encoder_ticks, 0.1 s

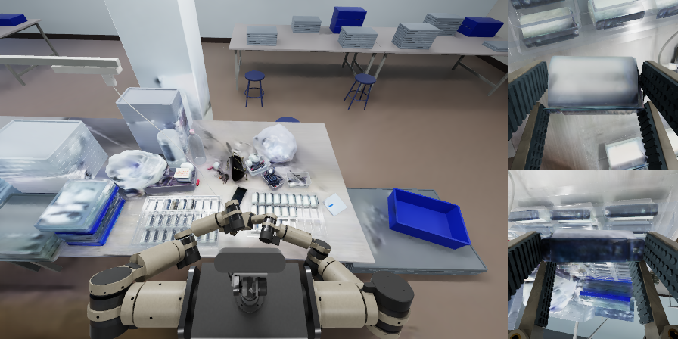R joints 150 -115 21 60 45 -56 -5, 416 123 123, 24 69 -69, -97 21 -13, 72. L joints -132 -119 156 -73 -13 122 -149, 421 150 125, 20 22 -95, 96 -22 16, 68. Camera -104 0 1184, 65 -1 -76, 0 -100 2
3760,745,2289,2729,2562,1412,1987,72,546,695,3820,1215,1895,3438,349,68

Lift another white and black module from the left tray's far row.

3760,745,2289,2729,2562,1412,1988,64,547,697,3822,1210,1894,3439,353,76
